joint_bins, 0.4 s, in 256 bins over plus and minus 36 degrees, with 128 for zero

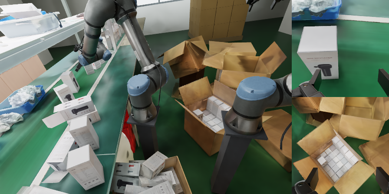R joints -72 -54 -111 -76 82 15, 376 -311 1176, 51 1 -86, 0 -100 -1, 88. L joints -25 -115 -111 -5 122 -35, 279 863 906, -25 71 -66, 94 35 2, 87. Camera -566 5 1314, 76 29 -59, 26 -96 -13

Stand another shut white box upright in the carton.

128 128 128 128 128 128 255 142 131 124 142 127 144 254
